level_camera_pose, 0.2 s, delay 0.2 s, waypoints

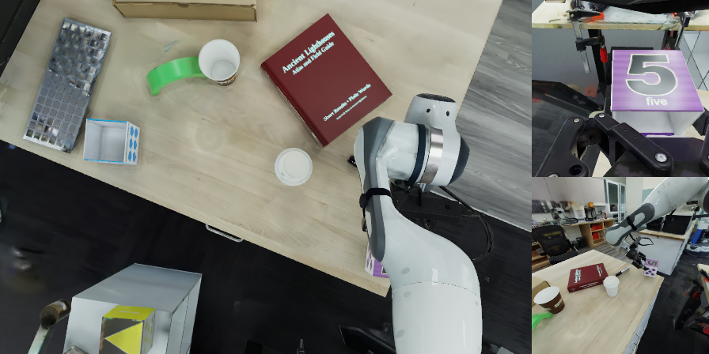R 274 944 -122, -9 51 -85, -99 5 13, 81. Camera 1026, 0 100 4, 100 0 0
R568736219491551415401505513081

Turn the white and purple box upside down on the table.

R565741223488554417401500514081
